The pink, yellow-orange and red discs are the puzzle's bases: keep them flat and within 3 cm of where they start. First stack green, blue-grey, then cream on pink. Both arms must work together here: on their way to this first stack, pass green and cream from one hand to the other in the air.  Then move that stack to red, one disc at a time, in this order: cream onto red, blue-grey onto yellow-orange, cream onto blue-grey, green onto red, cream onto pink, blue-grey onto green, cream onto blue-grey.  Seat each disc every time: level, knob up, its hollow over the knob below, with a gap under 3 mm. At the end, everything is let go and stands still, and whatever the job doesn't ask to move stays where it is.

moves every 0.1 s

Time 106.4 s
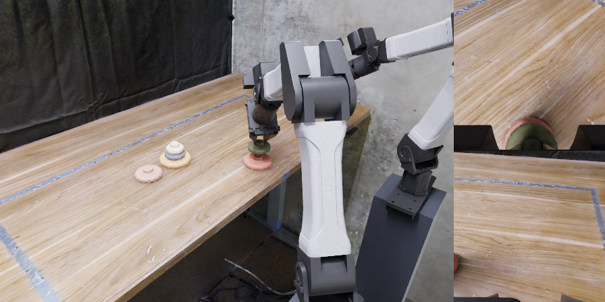C530 R568600505429554545554501584075 L520617469493569572599498512023

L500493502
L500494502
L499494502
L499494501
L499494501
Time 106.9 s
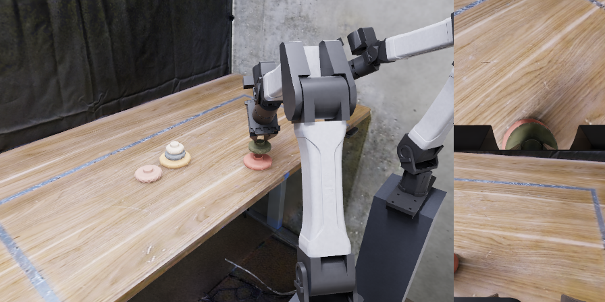C530 R568600505429554545554501584075 L520617469494568573599496512023

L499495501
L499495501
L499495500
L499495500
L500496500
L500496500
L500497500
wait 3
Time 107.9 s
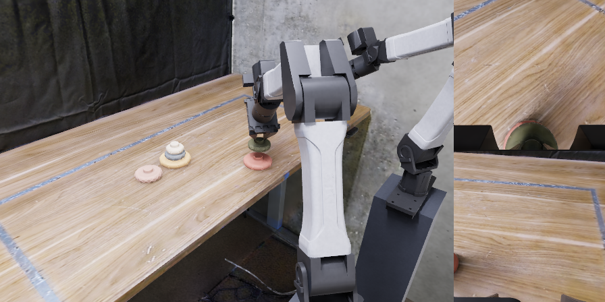C530 R568600505429554545554501584075 L520616469494567574599496512023

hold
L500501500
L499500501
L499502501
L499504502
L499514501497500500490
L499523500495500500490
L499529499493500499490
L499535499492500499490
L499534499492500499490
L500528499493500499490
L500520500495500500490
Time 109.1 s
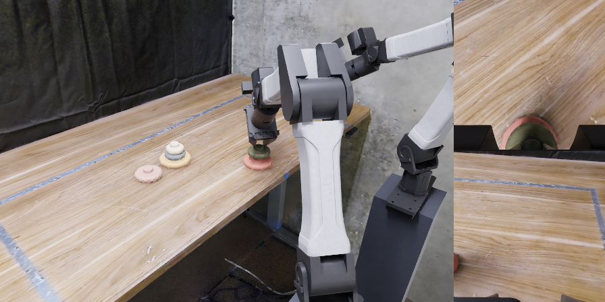C530 R568600505429554545554501584075 L520621469494570571599496512023

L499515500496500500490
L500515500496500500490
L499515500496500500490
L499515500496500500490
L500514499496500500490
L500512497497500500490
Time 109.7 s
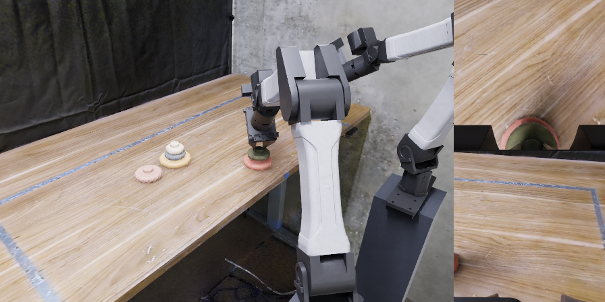C530 R568600505429554545554501584075 L520624469494572570599496512023

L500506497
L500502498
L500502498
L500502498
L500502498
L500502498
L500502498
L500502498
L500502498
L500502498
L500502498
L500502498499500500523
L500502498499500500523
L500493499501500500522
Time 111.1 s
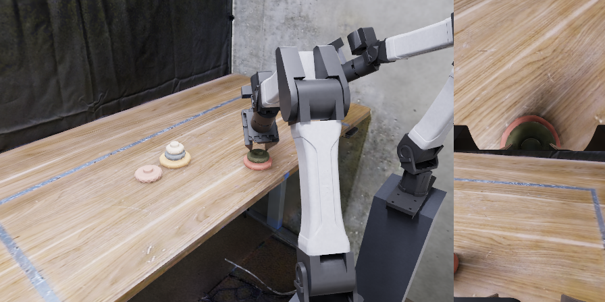C530 R568600505429554545554501584075 L520625469494572569599496512044

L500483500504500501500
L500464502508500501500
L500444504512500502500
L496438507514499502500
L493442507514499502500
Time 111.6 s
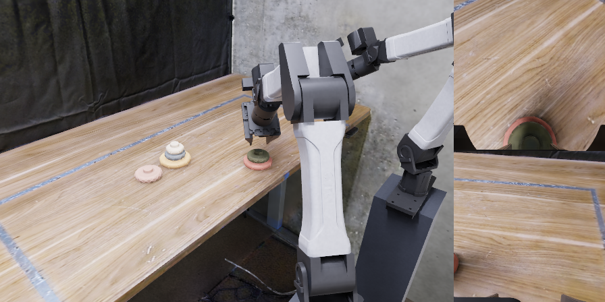C530 R568600505429554545554501584075 L520616469494569573599497512045

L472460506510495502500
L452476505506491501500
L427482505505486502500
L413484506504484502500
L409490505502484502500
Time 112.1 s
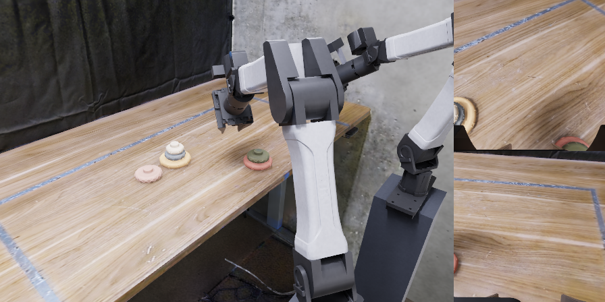C530 R568600505429554545554501584075 L495609469480563575596497529045

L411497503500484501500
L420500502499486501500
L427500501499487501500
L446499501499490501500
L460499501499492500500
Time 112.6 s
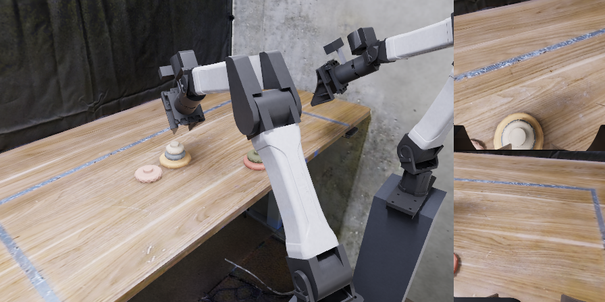C530 R568600505429554545554501584075 L463609469465563569588498547045

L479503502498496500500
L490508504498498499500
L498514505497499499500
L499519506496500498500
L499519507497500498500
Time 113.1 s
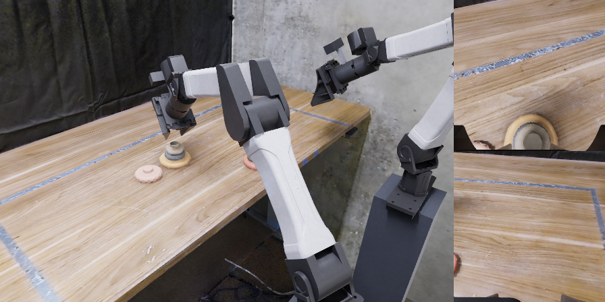C530 R568600505429554545554501584075 L458615470464567565587498550045

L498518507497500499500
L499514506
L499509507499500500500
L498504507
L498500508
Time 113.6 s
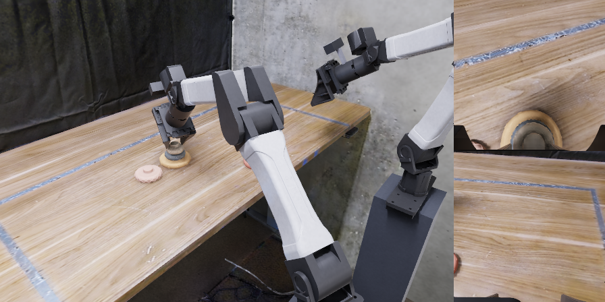C530 R568600505429554545554501584075 L458621470466570563587498550045

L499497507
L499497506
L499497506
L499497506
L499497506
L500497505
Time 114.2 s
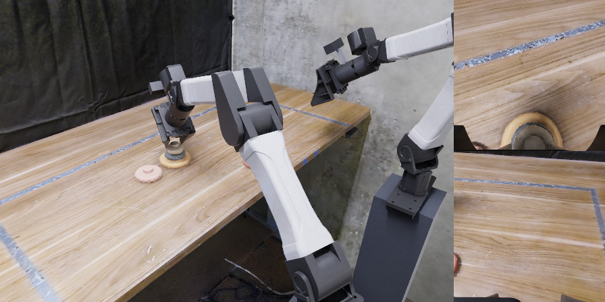C530 R568600505429554545554501584075 L458621471465570563587498550045

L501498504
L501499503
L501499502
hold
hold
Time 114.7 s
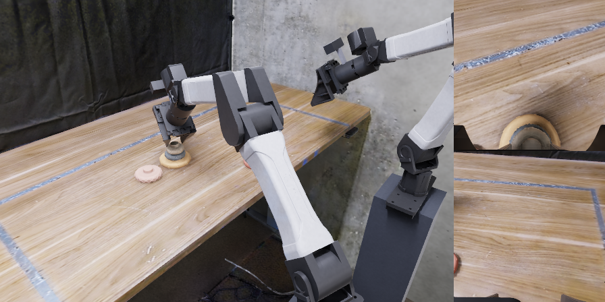C530 R568600505429554545554501584075 L458621471465569563587498550045

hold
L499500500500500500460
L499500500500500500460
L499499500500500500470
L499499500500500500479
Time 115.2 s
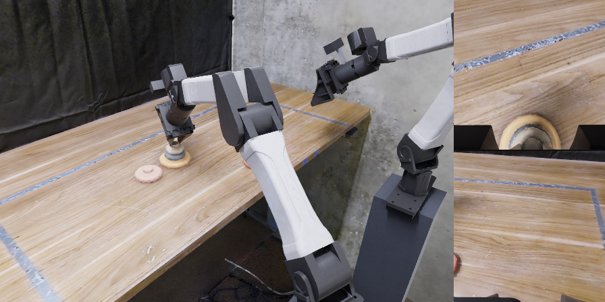C530 R568600505429554545554501584075 L458621471465569563587499550023

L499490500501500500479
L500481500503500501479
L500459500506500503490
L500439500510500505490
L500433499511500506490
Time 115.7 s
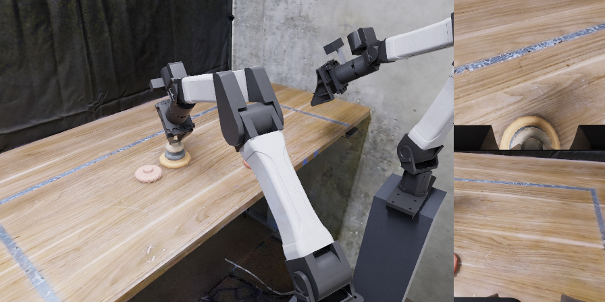C530 R568600505429554545554501584075 L458618472464568564587499550023

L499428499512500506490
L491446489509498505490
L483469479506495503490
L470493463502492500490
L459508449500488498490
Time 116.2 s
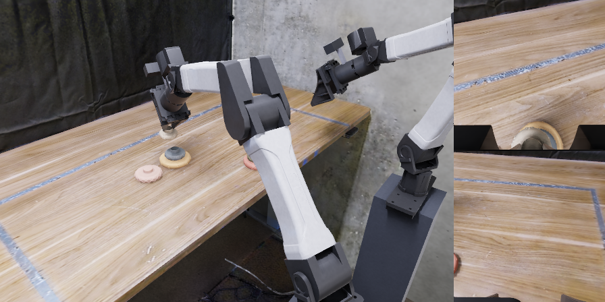C530 R568600505429554545554501584075 L453609466460564566584499554023

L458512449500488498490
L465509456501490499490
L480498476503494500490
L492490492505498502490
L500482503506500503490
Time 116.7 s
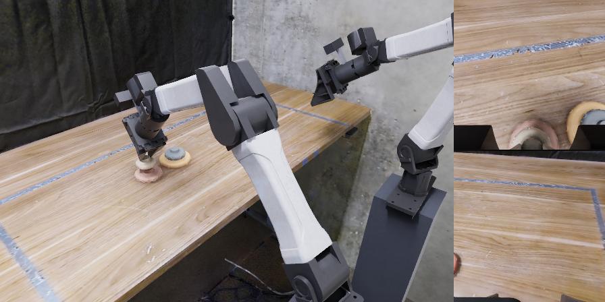C530 R568600505429554545554501584075 L441620450455570556577498564023

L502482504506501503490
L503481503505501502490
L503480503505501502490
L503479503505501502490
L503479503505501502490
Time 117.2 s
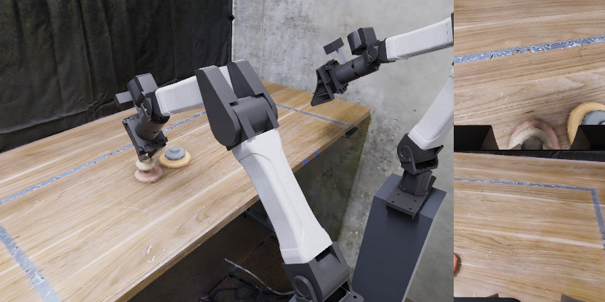C530 R568600505429554545554501584075 L441621450455569556577498564023

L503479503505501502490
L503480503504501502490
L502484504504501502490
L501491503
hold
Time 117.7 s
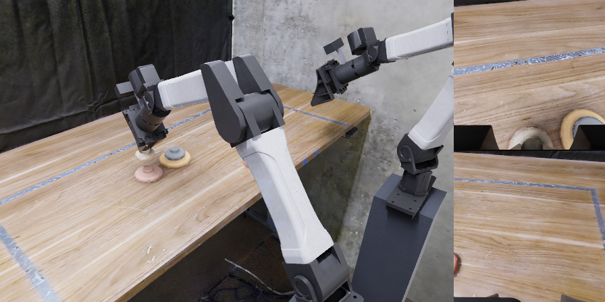C530 R568600505429554545554501584075 L441614452453565560577497563023

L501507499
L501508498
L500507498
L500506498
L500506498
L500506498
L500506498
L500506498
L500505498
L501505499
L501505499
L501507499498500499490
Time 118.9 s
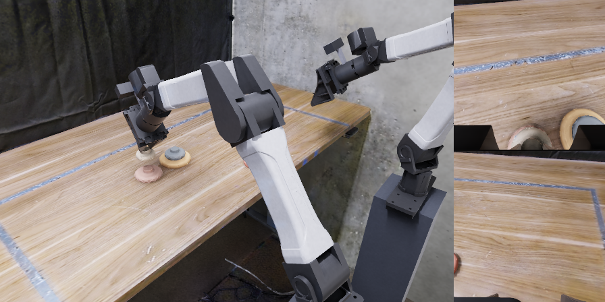C530 R568600505429554545554501584075 L441615451454565560578497563023

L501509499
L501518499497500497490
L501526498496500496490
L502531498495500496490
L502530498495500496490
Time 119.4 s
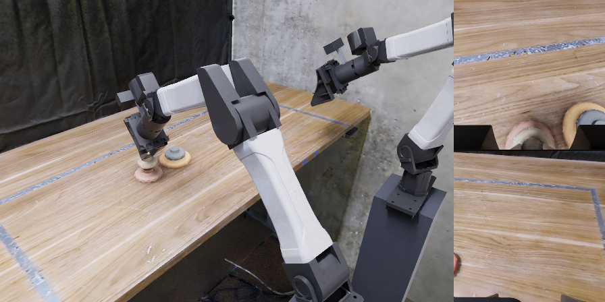C530 R568600505429554545554501584075 L442621451456569557577497563023

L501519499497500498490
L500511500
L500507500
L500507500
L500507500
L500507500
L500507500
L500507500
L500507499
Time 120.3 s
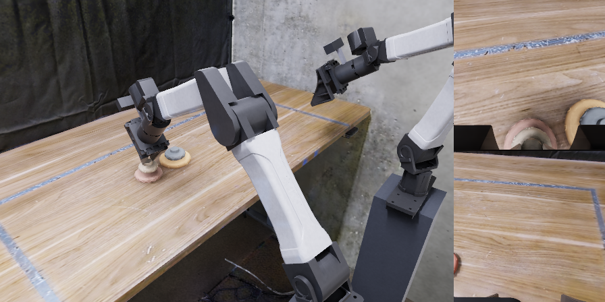C530 R568600505429554545554501584075 L442624451456570557577497563023

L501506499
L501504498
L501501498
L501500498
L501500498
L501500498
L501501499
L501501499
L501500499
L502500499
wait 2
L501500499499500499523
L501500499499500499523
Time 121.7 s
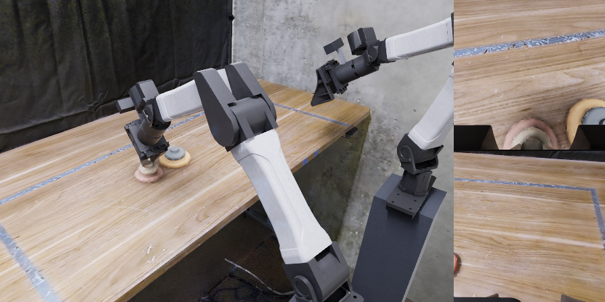C530 R568600505429554545554501584075 L442626450457571556577497563033

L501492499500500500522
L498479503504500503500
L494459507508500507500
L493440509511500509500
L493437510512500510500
